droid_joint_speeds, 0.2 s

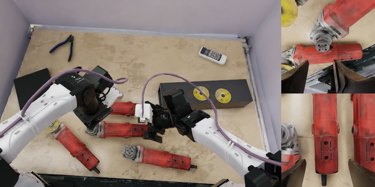R joints 35 88 47 -15 -41 -46, 237 -50 83, 0 79 -61, 100 0 0, 73. L joints -33 98 81 -71 0 10, 236 156 129, 0 1 -100, -69 -72 0, 47. Camera 42 -24 822, 41 -1 -91, 3 -100 2

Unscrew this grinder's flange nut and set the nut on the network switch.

[0.00, 0.14, -0.14, 0.39, -0.01, -0.02, 0.22, 0.00, -0.02, 0.00, -0.03, 0.01, -0.03, 0.51]
